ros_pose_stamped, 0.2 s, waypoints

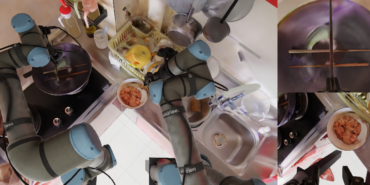R 412 -114 365, -9 49 -87, 15 -85 -50, 40. L 544 365 286, 1 -3 -100, 27 -96 3, 6. Camera 103 -34 1216, 30 -4 -95, 2 -100 4
right_pose: {position: {x: 0.4122, y: -0.1139, z: 0.3648}, orientation: {x: -0.963, y: -0.084, z: 0.023, w: 0.257}}
right_gripper: {position: 0.0398}
left_pose: {position: {x: 0.5436, y: 0.3651, z: 0.2858}, orientation: {x: 0.991, y: 0.136, z: 0.001, w: 0.016}}
left_gripper: {position: 0.0058}

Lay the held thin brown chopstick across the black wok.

right_pose: {position: {x: 0.4126, y: -0.1138, z: 0.3651}, orientation: {x: -0.963, y: -0.084, z: 0.023, w: 0.256}}
right_gripper: {position: 0.0399}
left_pose: {position: {x: 0.5444, y: 0.3854, z: 0.2837}, orientation: {x: 0.991, y: 0.136, z: -0.001, w: -0.003}}
left_gripper: {position: 0.0003}
